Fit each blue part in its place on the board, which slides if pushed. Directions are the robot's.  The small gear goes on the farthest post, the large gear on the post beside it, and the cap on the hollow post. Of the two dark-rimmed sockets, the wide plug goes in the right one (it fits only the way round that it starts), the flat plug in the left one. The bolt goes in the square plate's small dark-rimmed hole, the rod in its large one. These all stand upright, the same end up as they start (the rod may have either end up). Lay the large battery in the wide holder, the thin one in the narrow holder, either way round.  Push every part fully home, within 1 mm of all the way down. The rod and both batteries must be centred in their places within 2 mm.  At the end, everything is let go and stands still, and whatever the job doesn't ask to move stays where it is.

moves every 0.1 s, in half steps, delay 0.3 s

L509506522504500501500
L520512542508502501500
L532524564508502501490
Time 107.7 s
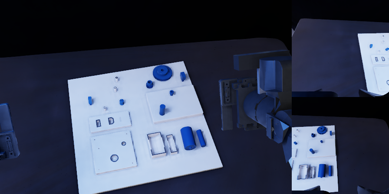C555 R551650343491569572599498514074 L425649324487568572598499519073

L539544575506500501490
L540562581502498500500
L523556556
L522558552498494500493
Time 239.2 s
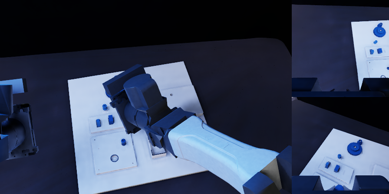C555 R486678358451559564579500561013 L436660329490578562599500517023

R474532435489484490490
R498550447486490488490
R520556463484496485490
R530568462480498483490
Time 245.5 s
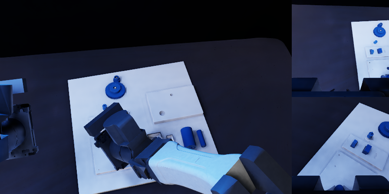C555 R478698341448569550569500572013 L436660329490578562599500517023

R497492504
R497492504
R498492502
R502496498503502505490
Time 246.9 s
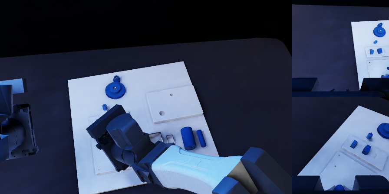C555 R478698341446566552569500572013 L436660329490578562599500517023

R507502495
R507502497
R505502497
R505502495
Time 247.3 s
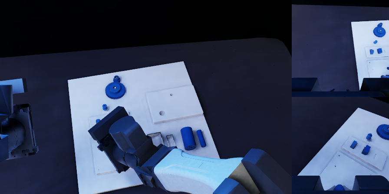C555 R478698341445564554569500572013 L436660329490578562599500517023

R505502495
R505502497
R507502497
R505502497
R505502497
R505504497
R505504497
R505504497
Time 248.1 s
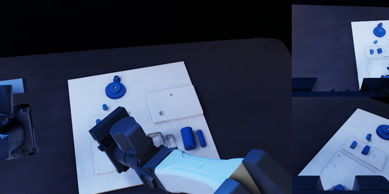C555 R478698341444563554569500572013 L436660329490578562599500517023

R502498498
R500492500
R500492500496500497516
R500494500498500498516
R500494500498500498515
R491488509
R486482514505500505500
R483478518507500507500
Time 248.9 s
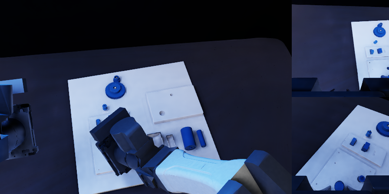C555 R480698339446566552570500572030 L436660329490578562599500517023

R483478518507500507500
R476436523512498512500
R469396527516498517500
R480372523516502517500
R497368516514504514500
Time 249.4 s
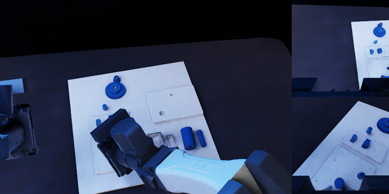C555 R480699339447567552570500572028 L436660329490578562599500517023

R538424506503514505500
R572484503494524497500
R596528505487530490500
R609554501486534488507
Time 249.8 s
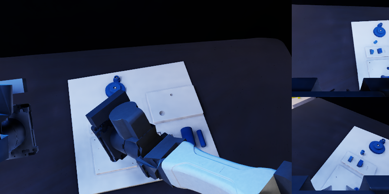C555 R477678342440555558570500571028 L436660329490578562599500517023

R612560496484534487507
R608554497487534490500
R605540505491536494500
R604532509492536497500
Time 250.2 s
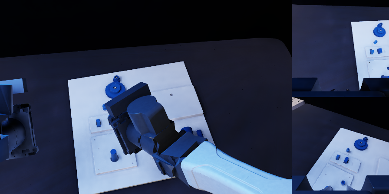C555 R488676344449556565579501561033 L436660329490578562599500517023

R596526509494534497500
R596524509494534497506
R596526509494536497506
R592528507494534499500
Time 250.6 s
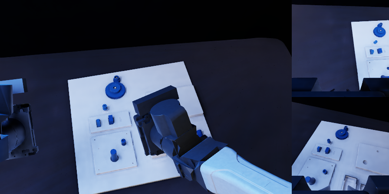C555 R504679346462559571589502546034 L436660329490578562599500517023

R591536515496534499500
R584542520496530499500
R570540521498526500500
R544544513494518497500
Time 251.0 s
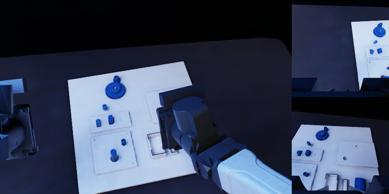C555 R517678349474558577596503529041 L436660329490578562599500517023

R524550504493510495500
R512558498489504494500
R513566496487504494500
R515564494487502494500
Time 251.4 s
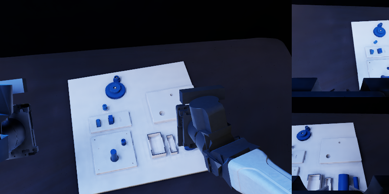C555 R527681351485560579598503517040 L436660329490578562599500517023

R515560494487502494500
R513554494489502494500
R509554493491502494500
R509556495492500497500
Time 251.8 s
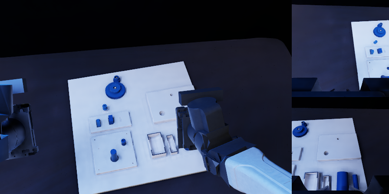C555 R528685351487563577599502516040 L436660329490578562599500517023

R509552495492500497500
R507548497494500497500
R504542499
R504538501
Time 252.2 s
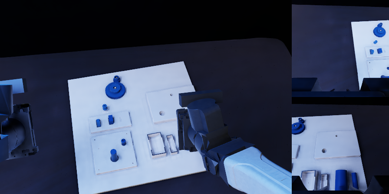C555 R529688351488565575599501516040 L436660329490578562599500517023

R504538499
R504536499
R504536499
R504536499
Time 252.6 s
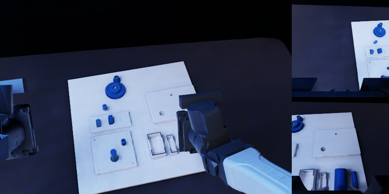C555 R529689351488565575599501515040 L436660329490578562599500517023

R505530497
R502516500
R499500504
R497496506
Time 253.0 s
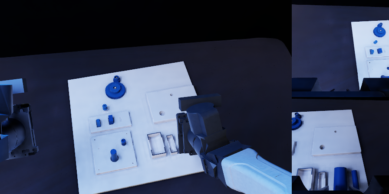C555 R530693350488566574599500515040 L436660329490578562599500517023

hold
hold
hold
R499512506
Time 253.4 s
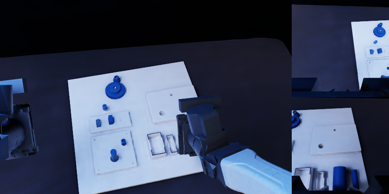C555 R530694350489566574599500515040 L436660329490578562599500517023

R500520512
R500518514
R497512516
R495506517
R493506517
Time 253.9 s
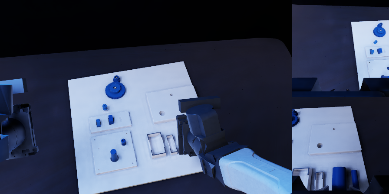C555 R530696351489567573599500514040 L436660329490578562599500517023

R493504517504498501500
R494504515
R494504515
R494500513
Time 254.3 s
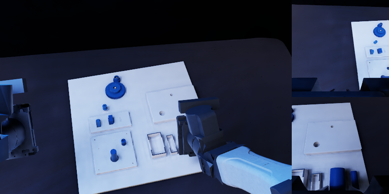C555 R531699352490568573599500514040 L436660329490578562599500517023

R496498510
R495494507
R497494508
R497494506
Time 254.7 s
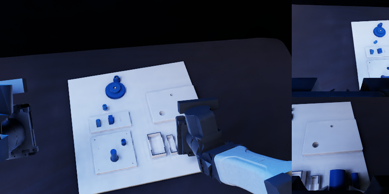C555 R530701354490567573599500513040 L436660329490578562599500517023

R497496504
R495496503
R495496503
R495496503
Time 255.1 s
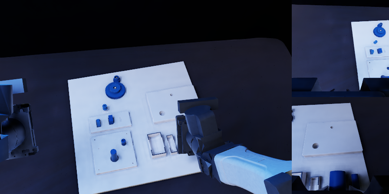C555 R530701354490567574599500514040 L436660329490578562599500517023

R495496503
R495496503
R495496503
R497496504
R497496504
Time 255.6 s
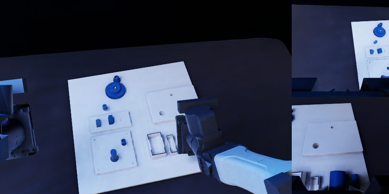C555 R530701354490567574599499514040 L436660329490578562599500517023

R493494505
R491494507
R491494505
R496498501
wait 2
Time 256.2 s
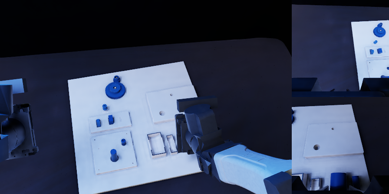C555 R530700355489566574599500515040 L436660329490578562599500517023

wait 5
R501502496
R501502496
R501502496
R501502496
R501502496498500500460
R501502496498500500460
R501502496498500500472
R501502496498500500472
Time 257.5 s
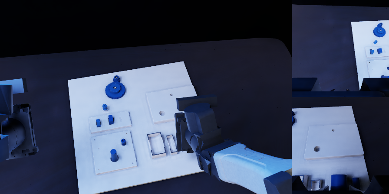C555 R530700356489566575599500515035 L436660329490578562599500517023

R501502496498500500472
R501502496
R501502496
R501502496
R501502496
R501502496
R501502496
R501502496
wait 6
R497466508504500503490
R493428517512500504490
R475404514509498506490
R455382515511496506490
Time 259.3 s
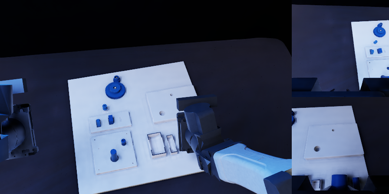C555 R530700355489566574599500515029 L436660329490578562599500517023

R429400511503494505490
R421434498494496501490
R433468487486498498490
R444500483479500493490
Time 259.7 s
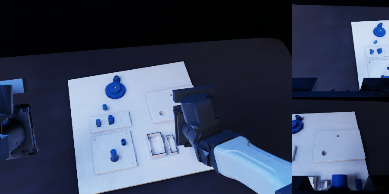C555 R525690356486567573598501517029 L436660329490578562599500517023

R456522485477502490490
R461524488479504491490
R478514497489504492490
R493516503495506495490
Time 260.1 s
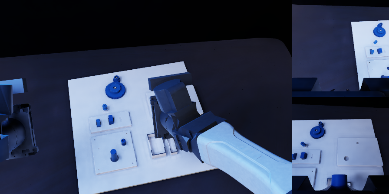C555 R511682354481571568597503523029 L436660329490578562599500517023

R505520509501506496490
R506524511503506496490
R504526511503506496490
R505528509503504496490
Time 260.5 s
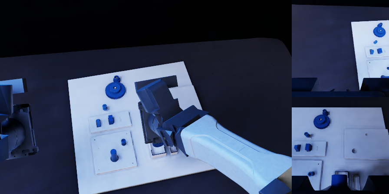C555 R506685350483578561597502524029 L436660329490578562599500517023

R505528509
R505530509
R504532511504504499490
R502528512506504499490
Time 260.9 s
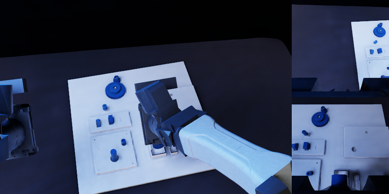C555 R507687350484579560597502523029 L436660329490578562599500517023

R499524516508504499490
R497518520510504502490
R496514524510504502490
R496512526512504502490
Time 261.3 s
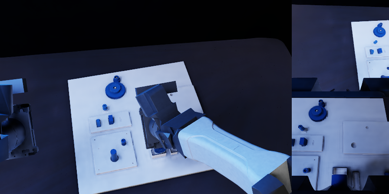C555 R508690348486581557597500523029 L436660329490578562599500517023

R496510526512504502490
R496506526512502502490
R496506526512502504490
R496506526512502504490
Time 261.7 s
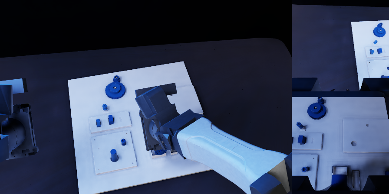C555 R508691347487581557597500523029 L436660329490578562599500517023

R496504524512502504490
R496500524510502504490
R495494521510502504490
R495492517508500503490
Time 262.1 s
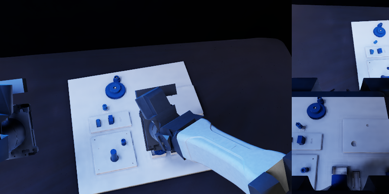C555 R508692348487581557597500523029 L436660329490578562599500517023

R496494510
R499496504
hold
R501500496
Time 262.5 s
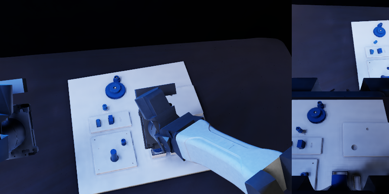C555 R507693350486578560598500522029 L436660329490578562599500517023

R501500496
R501500496
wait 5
R506506499498502498490
R510514500
R508516499
R508520499
R506520501
R504518503
